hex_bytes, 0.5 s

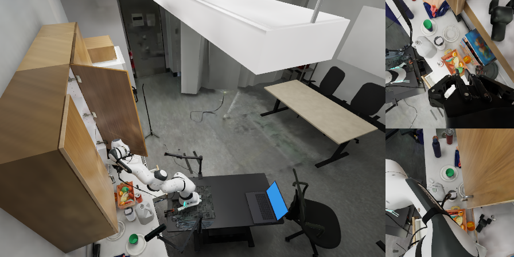R -698 1541 1094, -8 95 -31, -98 -1 21, 24. Camera 2001, 0 67 74, 100 0 0

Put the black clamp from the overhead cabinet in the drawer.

AFE99A664758AB195FBAC
